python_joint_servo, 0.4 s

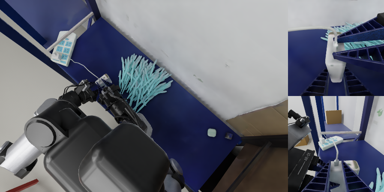R joints -30 -1 71 -81 -44 7 -117, 190 335 147, 14 98 -13, 99 -15 -2, 27. L joints 54 17 10 -114 -52 -26 21, 188 342 80, 90 -12 -43, -13 -99 0, 29. Camera 147 -8 1126, 14 13 -98, 67 -74 0
right.servo_j([-0.517, -0.015, 1.246, -1.415, -0.777, 0.127, -2.039])
right.gripper.move(0.027)
left.servo_j([0.951, 0.302, 0.168, -1.990, -0.903, -0.461, 0.367])
left.gripper.move(0.029)

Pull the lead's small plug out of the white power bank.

right.servo_j([-0.572, -0.010, 1.285, -1.387, -0.571, 0.096, -1.782])
right.gripper.move(0.000)
left.servo_j([0.951, 0.303, 0.167, -1.990, -0.902, -0.460, 0.367])
left.gripper.move(0.000)
